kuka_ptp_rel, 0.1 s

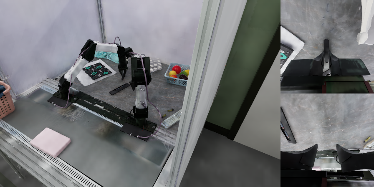R joints 29 81 58 -59 5 38, 204 -191 92, 16 -3 -99, -17 -99 0, 69. L joints -31 140 119 -60 -12 -49, 427 61 16, 25 8 -96, 34 -94 1, 16. Camera -712 -644 902, 70 33 -64, 43 -90 0

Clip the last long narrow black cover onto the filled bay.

R: GRIP(70.3)
L: PTP_REL {A1 -1.02, A2 -3.00, A3 -3.34, A4 0.67, A5 0.33, A6 2.40}
L: GRIP(0.0)
